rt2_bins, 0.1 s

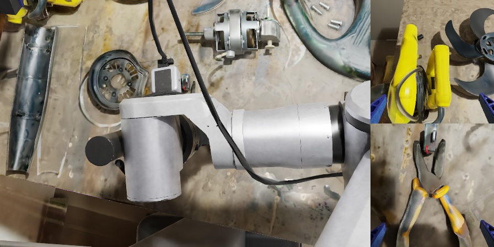R 217 -41 48, 22 5 -97, 15 -99 -2, 102. L 437 228 261, 79 -10 -60, -14 -99 -1, 103. Camera 148 -200 849, 9 20 -97, 2 -98 -20

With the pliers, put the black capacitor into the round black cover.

0 129 128 128 128 128 128 0 128 128 128 128 128 128 0
